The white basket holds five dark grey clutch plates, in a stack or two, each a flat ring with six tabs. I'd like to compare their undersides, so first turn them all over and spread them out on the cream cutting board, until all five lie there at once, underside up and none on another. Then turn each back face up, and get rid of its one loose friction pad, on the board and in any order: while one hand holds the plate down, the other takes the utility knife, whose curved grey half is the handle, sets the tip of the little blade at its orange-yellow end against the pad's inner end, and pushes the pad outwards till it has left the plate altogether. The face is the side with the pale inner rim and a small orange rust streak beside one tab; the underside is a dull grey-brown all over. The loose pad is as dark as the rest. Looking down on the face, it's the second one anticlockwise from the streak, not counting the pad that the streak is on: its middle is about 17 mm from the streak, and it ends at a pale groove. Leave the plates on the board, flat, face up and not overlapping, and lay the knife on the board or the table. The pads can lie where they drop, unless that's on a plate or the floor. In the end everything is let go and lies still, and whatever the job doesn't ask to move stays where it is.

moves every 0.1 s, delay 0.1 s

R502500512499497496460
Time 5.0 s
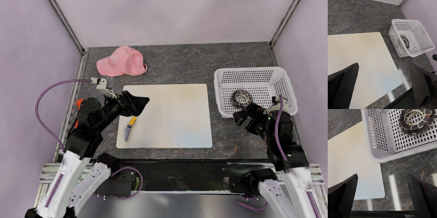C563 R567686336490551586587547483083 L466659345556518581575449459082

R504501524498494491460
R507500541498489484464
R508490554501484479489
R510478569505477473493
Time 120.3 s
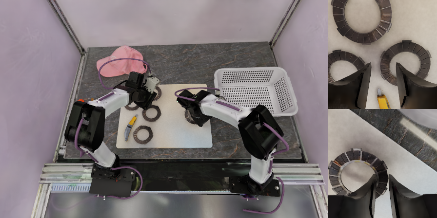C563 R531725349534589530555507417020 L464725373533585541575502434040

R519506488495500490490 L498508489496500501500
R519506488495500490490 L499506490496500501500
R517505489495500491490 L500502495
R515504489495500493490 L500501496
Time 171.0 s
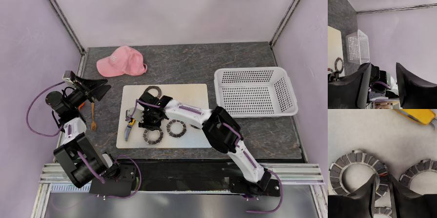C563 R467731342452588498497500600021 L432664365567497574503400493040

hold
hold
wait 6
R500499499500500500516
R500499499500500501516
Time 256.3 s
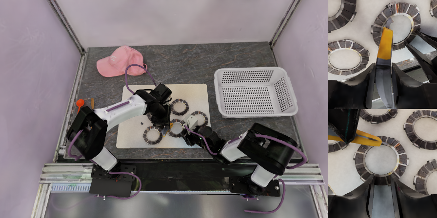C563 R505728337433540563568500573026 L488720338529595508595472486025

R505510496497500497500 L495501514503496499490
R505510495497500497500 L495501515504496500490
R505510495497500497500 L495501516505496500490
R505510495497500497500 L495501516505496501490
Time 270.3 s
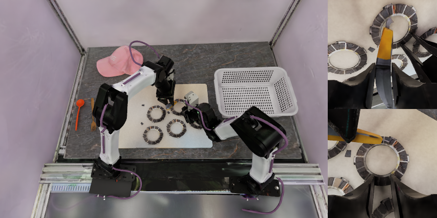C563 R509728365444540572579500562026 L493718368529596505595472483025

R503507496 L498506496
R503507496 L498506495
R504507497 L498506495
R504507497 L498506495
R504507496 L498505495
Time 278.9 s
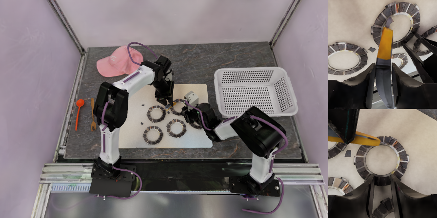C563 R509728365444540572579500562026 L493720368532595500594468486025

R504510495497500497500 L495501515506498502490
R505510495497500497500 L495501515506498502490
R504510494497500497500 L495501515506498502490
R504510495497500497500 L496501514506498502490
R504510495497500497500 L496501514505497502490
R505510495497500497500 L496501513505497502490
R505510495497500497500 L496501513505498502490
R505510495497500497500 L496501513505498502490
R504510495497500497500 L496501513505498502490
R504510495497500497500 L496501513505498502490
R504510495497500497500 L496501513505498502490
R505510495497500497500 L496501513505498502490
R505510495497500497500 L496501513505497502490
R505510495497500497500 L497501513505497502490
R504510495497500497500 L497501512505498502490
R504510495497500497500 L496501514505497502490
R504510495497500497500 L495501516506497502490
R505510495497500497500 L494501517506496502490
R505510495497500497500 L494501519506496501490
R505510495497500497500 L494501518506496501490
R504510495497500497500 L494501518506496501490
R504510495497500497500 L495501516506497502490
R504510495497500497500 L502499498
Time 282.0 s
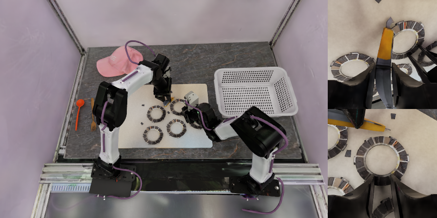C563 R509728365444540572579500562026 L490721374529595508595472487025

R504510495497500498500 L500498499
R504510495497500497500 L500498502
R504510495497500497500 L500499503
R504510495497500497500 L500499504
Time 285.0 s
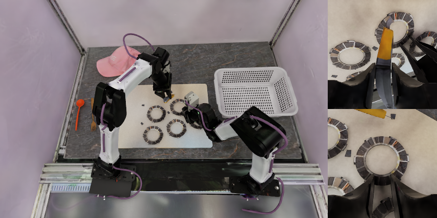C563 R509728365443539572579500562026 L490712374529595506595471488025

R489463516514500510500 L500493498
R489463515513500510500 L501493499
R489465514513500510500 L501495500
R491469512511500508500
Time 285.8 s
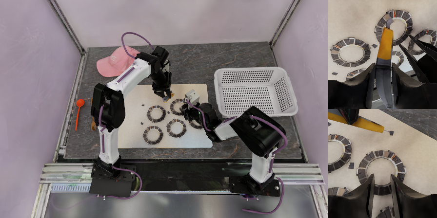C563 R507722368441529576579500561026 L490709374530595508595471488025

R497491503503500502500 L500502500
R499495502
hold
hold
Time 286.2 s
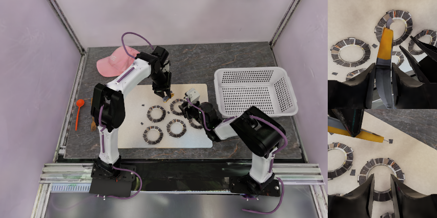C563 R506719369441525577579500561026 L490709374530595508595471488025

hold
R508500493499501499500 L506502494499502500490
R515500486 L512502487499503501490
R526500476498501498500 L520502479499504501490
R535504467496502497500 L526503472500505502490
R543506461495502496500 L530503466500505503490
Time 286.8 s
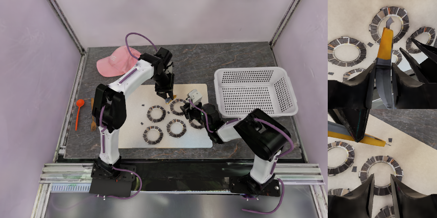C563 R509717366441524577579500561026 L494709370530595506595472485025

R546508457495502496500 L531503463501505503490
R544509459495502497500 L533502463502505502490
R539511462496501497500 L533502464503505502490
R529512472498501498500 L530503470503504500490
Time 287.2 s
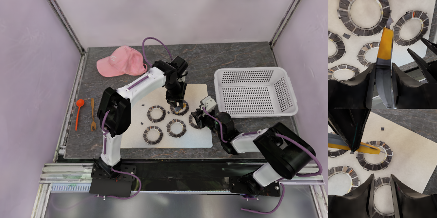C563 R522713356443523579581499558026 L506710358527596504594475476025

R522513479499500499500 L528505476504504500490
R514520486498500498500 L520508484503503499490
R509523490497500497500 L515510489503503499490
R506531490494499496500 L506514496
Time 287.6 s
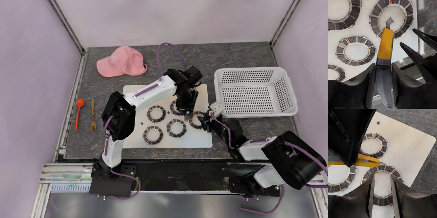C563 R527713352444521580582500557026 L516710349528596505591475468025

R507539488491499493500 L501516498501500501490
R508533488492499494500 L498517499500500502490
R507524489494499495500 L497515499499500502490
R506517490496499497500 L497514500
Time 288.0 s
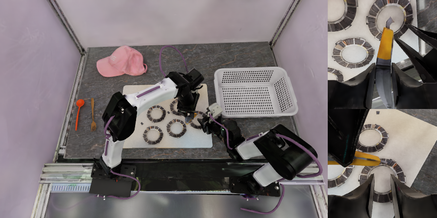C563 R528719351445527579582500557026 L516712348527596505591476468025

R506515490496499497500 L497513499
R506516490496499497500 L497513499
R506517490496499496500 L498512499
R506515491496499497500 L498512499
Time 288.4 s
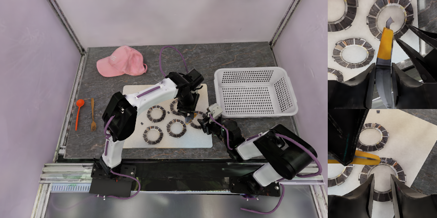C563 R528720350445528579582500557026 L516713348527596505591476468025

R504509495498500498500 L498511499
R502503498 L498510499
L499507500
L500505501
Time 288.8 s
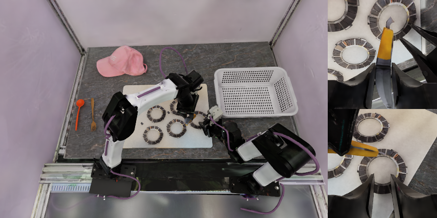C563 R529723348445531578582500558026 L515714347527596504592476468025

L500504501
L499504500
L499504500
L499503500
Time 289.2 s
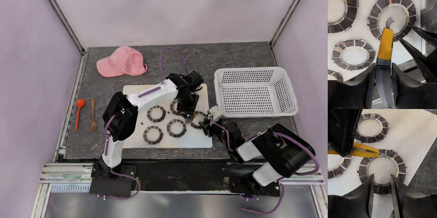C563 R529723349445530578582500558026 L516715348527596504592476468025

L499502500
hold
hold
hold
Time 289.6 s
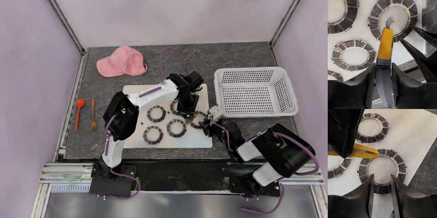C563 R529723348445531578582500558026 L516716348526596504592476468025

R500501500 L499500501
R500502500499500499500 L499500503
R501503500 L499500504499501500490
R501503500498500499500 L499501505
R502506498497500498500 L500501505
R502509497496500497500 L501499505
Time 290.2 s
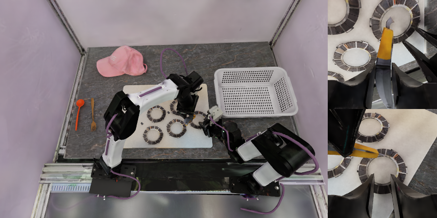C563 R529723348445531578582500558026 L515717348525597503592477468025

R503512495494500496500 L502497504
R503514495494500496500 L503497504
R504514494493500496500 L503497505
R504513494494500496500 L503498504
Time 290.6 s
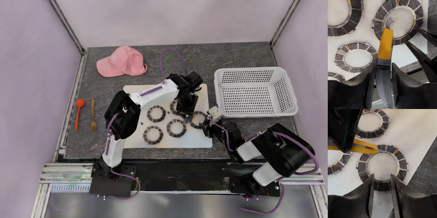C563 R530726348446534577582500558026 L514718348524597503592478468025

R505515493493500496500 L503497504
R505515493493500496500 L504496504
R505514493493500496500 L504495503
R505514493493500496500 L504495503
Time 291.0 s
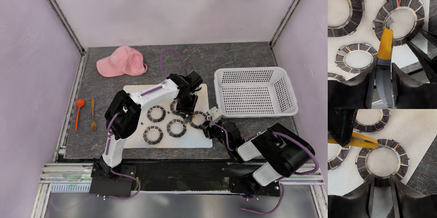C563 R531728347447538576582500558026 L514718349524597503592478468025

R504511494495500496500 L504495503
R504511494495500496500 L504495503
R504511494495500497500 L504496502
R504511494495500497500 L503496501
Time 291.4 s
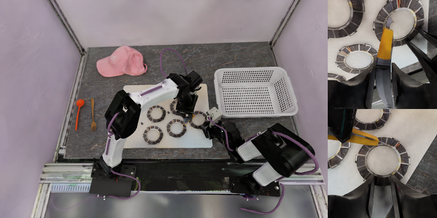C563 R531728346447539575582500558026 L515718349525597503592477468025

R504511494495500497500 L502498500
R504511494495500497500
R504511494495500497500
R504511494495500497500
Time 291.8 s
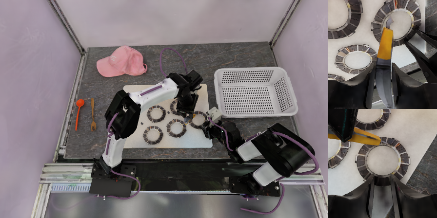C563 R531728346447539575582500558026 L515717350526596503591476467025

R504510494495500497500
R504510495495500497500
R504510495495500497500
R503510496496500497500
R503509497496500498500
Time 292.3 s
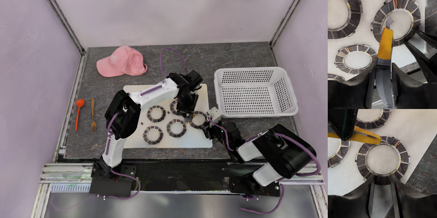C563 R531728346447539575582500558026 L515717350526596503591476467025

R503509497496500498500
R503508497497500498500
R503508497497501498500
R502508497497501498500
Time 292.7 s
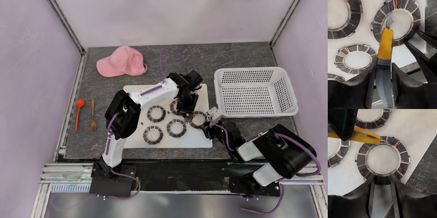C563 R531728346447540575581500558026 L515717350526596503591476467025

R502508496497500498500
R502508496497500498500
R502508496497500498500
R502508496497500498500
R502508496497500498500
R502508497497500498500 L500500501
R502508496497500498500 L500501501
R502508496497500498500 L500502501
R502508496497500498500 L500503502
R502508496497500498500 L500505502
R502508496497500498500 L499507501
R502508496497500498500 L499508501
R502508496497500498500 L498509500
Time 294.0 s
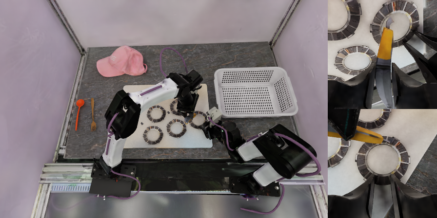C563 R531728346447540575581500558026 L516717350527596504591476467025

R502508496497500498500 L497509499
R502508496497500498500 L496509498
R502508497497500498500 L496509498
R502508496497500498500 L495509497498501503490
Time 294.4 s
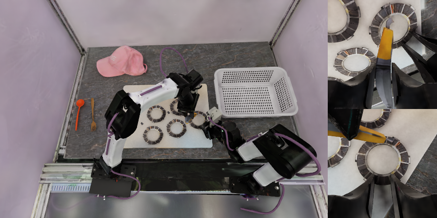C563 R531728346447540575581500558026 L516717351528596504591475467025

R502508496497500498500 L495509497498501503490
R502508496497500498500 L496507497
R502508496497500498500 L496504498
R502508496497500498500 L496502498
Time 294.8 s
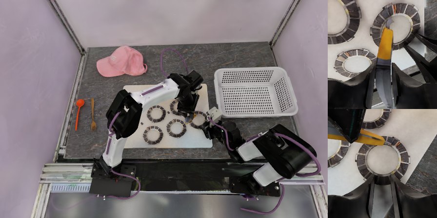C563 R531728346447540575581500558026 L516719350527596503591476466025

R502508496497500498500 L497501498
R502508496497500498500 L497501498
R502508496497500498500 L498500498
R502508496497500498500 L498500498
R502508496497500498500 L498501498
R502508496497500498500 L498500498
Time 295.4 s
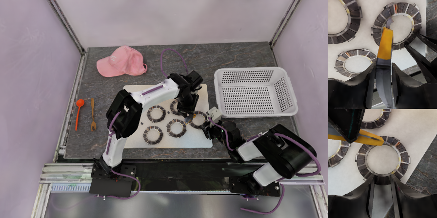C563 R531728346447540575581500558026 L516719350526597503591476466025

R502508496497500498500
R502508496497500498500
R502508496497500498500
R502508496497500498500 L499500501501499500490
R502509496496500498500 L499500503
R503509496496500498500 L498501505501498499490
R503510495496500497500 L498501508501498499490
R503510495496501497500 L497501510502497498490
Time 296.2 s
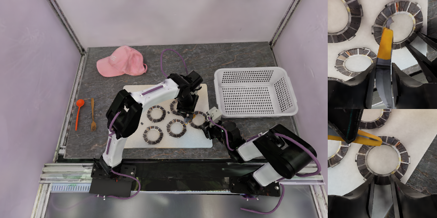C563 R531728346447540575581500558026 L515720350526597502591476467025

R504510495496501497500 L497501513503497498490
R503510495496500497500 L497501514503496499490
R504511495496501497500 L496501516504496499490
R504511495496500497500 L496501519505496499490
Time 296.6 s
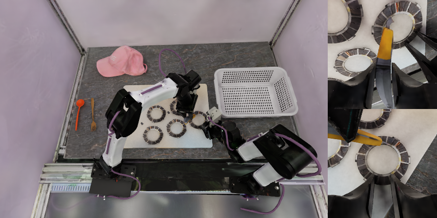C563 R531728346447540575581500558026 L515720350528596500591473468025

R503511494496500497500 L495501521506495499490
R504511494496500497500 L495501522507495499490
R504511494496501497500 L495501523507495500490
R503511495496500497500 L495501522508495500490
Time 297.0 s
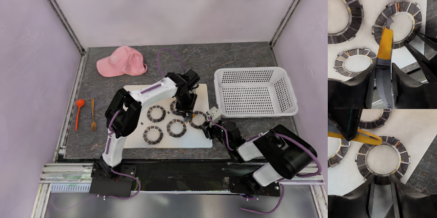C563 R531728346447540575581500558026 L515720351530596499591471469025

R504511494496500497500 L496501522508495501490
R504511494496500497500 L496501522508495501490
R504511494496500497500 L496501522509496501490
R504511494496501497500 L496501522509496501490
R503511495496501497500 L496501522508496501490
R504511494496501497500 L496501521508496501490
R504511495496501497500 L496501521508496501490
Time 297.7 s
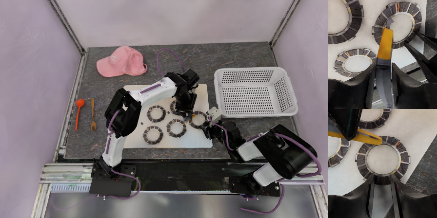C563 R531728346447540575581500558026 L515720351530595498591471470025

R504511495496501497500 L497501519508496501490
R504511495496501497500 L497501519508496502490
R504511495496501497500 L497501519508496502490
R504511495496501497500 L497501519508497502490
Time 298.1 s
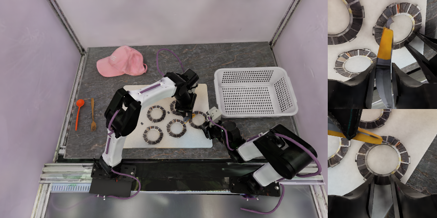C563 R531728346447540575581500558026 L515720351531595499591470470025

R504511494496501497500 L497501519508497502490
R504511495496500497500 L497501518508497502490
R504511495496501497500 L497501518508497502490
R504511494496500497500 L497501518508497502490
R503511495496500497500 L497501518508497502490
R504511494496500497500 L499500510504498501490
R503511494496501497500 L506498489497502499490
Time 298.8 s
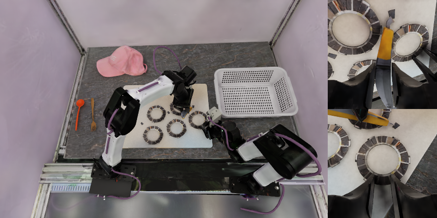C563 R531728346447540575581500558026 L511721361526596513594478473025

R503510494496500498500 L511497475492505497490
R503511494496500498500 L512497474492506497490
R504511495496501497500 L509498477492505497490
R503510495496500498500 L504498484492503497490
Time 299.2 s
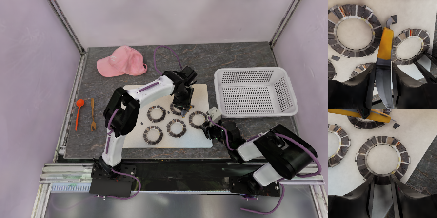C563 R531728346447540575581500558026 L512721360526596514593479472025

R503510495496501498500 L501498490494501498490
R503510494496500498500 L500498494496500498490
R503510495496500498500 L500498498
R503510495496501498500
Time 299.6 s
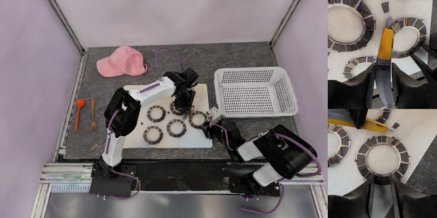C563 R531728346447540575581500558026 L514720356528596507592475471025

R503510494496500498500 L499499502
R503510495496500498500 L499499503
R503510495496501498500 L499499503
R503510495496500498500 L499499502
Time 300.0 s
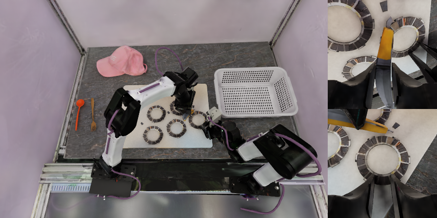C563 R531728346447540575581500558026 L514720356529596507592474471025

R503510495496501498500
R503510495496500498500
R503510495496500498500
R501503498499500499500 L500497501
R499496501502500501500 L500495500
R496485506506500504500 L500488500
R494474511511500507500 L500482500500500500490
R492467514514500509500 L501474501
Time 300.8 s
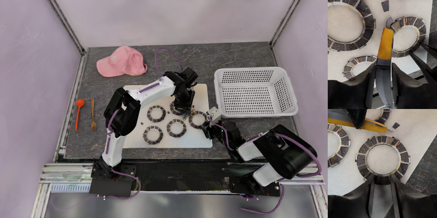C563 R531728346447540575581500558026 L513720356528596506593475472025

R490461517516500510500 L503467503
R490461517516500510500 L504467504
R490462517516500510500 L502470503
R490462516516500510500 L501477501
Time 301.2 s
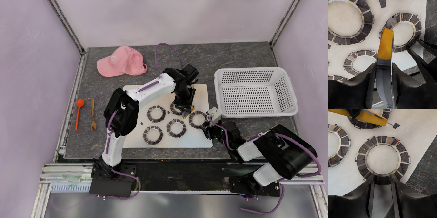C563 R531728346447540575581500558026 L513715356527596505593475472025

R490462516515500510500 L501481501
R490462516515500510500 L502484502
R490462516515500510500 L503485503502500498490
R491462516515500510500 L504484504502500497490
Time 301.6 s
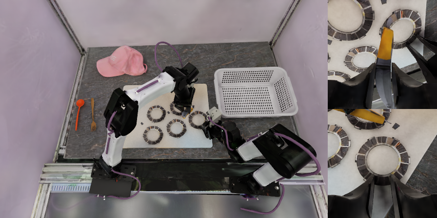C563 R531728346447539575581500558026 L512714355526596504593476472025

R491462516515500509500 L504484504503500497490
R491463515515500509500 L504487504503500497490
R491465514514500508500 L502491502
R492468512513500508500 L502494501
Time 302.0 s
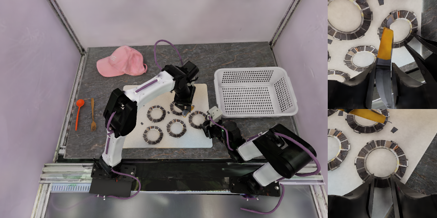C563 R531726347446536576582500558026 L513711356528596506593475472025

R493472510511499507500 L501497501
R494477508509499505500
R496484506506500504500
R497490504504500502500
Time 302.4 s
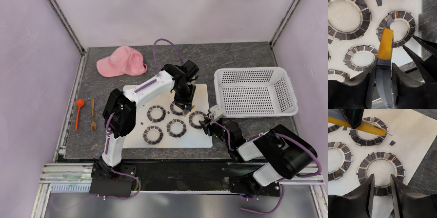C563 R529721350445528579582499557026 L513710357528596507592474472025

R498495502
hold
hold
hold
